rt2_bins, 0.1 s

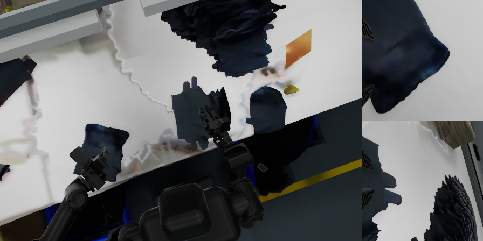R 438 -247 115, 93 12 -36, 2 -97 -26, 22. L 385 309 154, 48 0 -88, 30 -94 16, 54. Camera 194 -37 1432, 17 -6 -98, -33 -94 0

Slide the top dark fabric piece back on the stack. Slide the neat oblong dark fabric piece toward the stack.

0 129 131 125 129 129 127 195 130 125 126 127 131 131 114
